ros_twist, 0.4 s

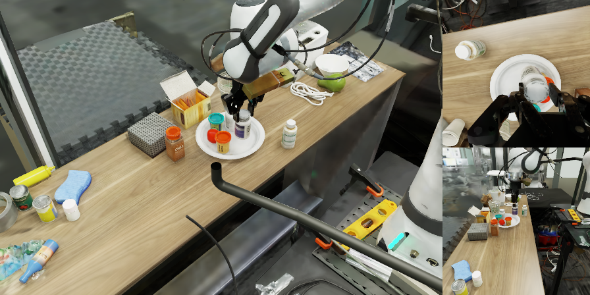R 531 25 151, 2 -1 -100, 17 99 0, 40. Camera -88 680 912, 52 -48 -70, -68 -73 0

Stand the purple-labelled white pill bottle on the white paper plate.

twist: {linear: {x: 0.024, y: -0.013, z: -0.008}, angular: {x: 0.00, y: 0.00, z: 0.00}}
gripper: {position: 0.000}
